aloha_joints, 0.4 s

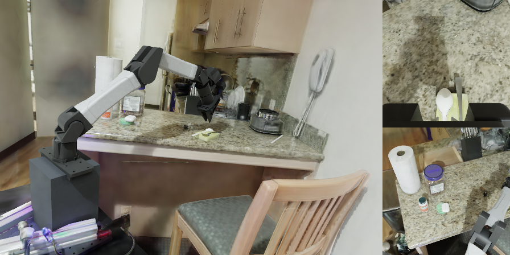R joints -11 142 131 -35 -8 -8, 607 -101 82, 69 0 -72, 0 -100 0, 18. Camera -302 -637 351, 79 54 -29, 60 -79 15
[-0.191, 2.477, 2.278, -0.614, -0.132, -0.142, 0.25]

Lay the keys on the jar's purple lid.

[-0.178, 2.307, 1.975, -0.434, -0.222, -0.190, 0.26]
